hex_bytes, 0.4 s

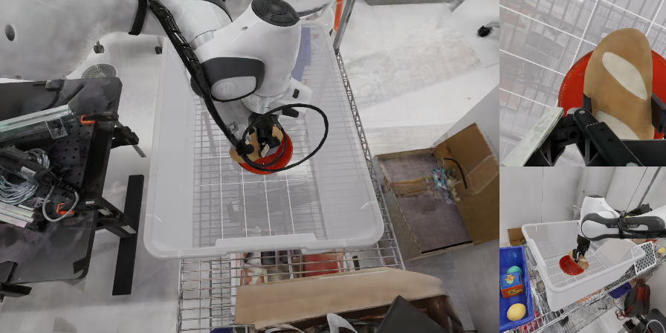R 15 592 363, -6 100 -2, -44 -1 90, 56. Camera 708, 0 89 45, 100 0 0

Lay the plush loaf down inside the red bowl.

71487AA1D8387B8805D52
